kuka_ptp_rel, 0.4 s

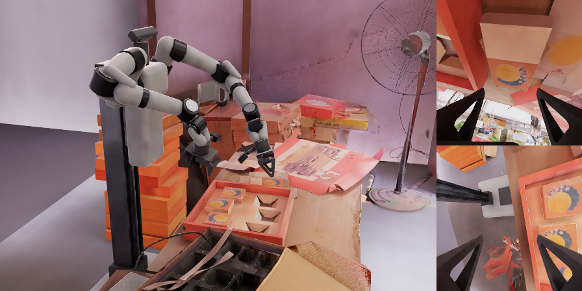R joints -59 77 -69 -125 22 37 -63, 308 -196 160, -22 32 -92, 96 -12 -27, 89. L joints -61 25 -76 -81 -50 -10 -51, 526 21 89, 38 -7 -92, -25 95 -18, 88. Camera 906 -1661 824, -32 88 -34, 94 34 0

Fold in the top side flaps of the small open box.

L: GRIP(90.0)
